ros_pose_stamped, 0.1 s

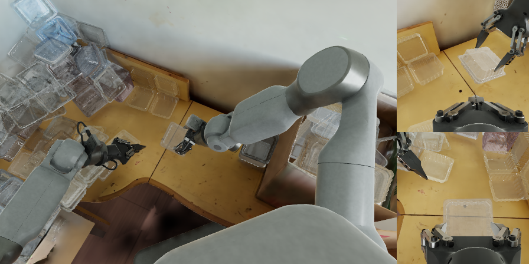R 539 -99 99, 45 32 -83, 70 -70 11, 86. L 541 31 118, 17 -72 -67, -97 -23 0, 0. Camera 99 -9 1080, 40 -15 -90, -35 -94 0
right_pose: {position: {x: 0.5388, y: -0.0987, z: 0.0992}, orientation: {x: -0.879, y: -0.381, z: -0.282, w: 0.058}}
right_gripper: {position: 0.0855}
left_pose: {position: {x: 0.5410, y: 0.0314, z: 0.1178}, orientation: {x: 0.717, y: -0.567, z: 0.318, w: 0.252}}
left_gripper: {position: 0.0000}

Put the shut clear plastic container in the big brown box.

right_pose: {position: {x: 0.5415, y: -0.0868, z: 0.1132}, orientation: {x: -0.881, y: -0.321, z: -0.342, w: 0.056}}
right_gripper: {position: 0.0826}
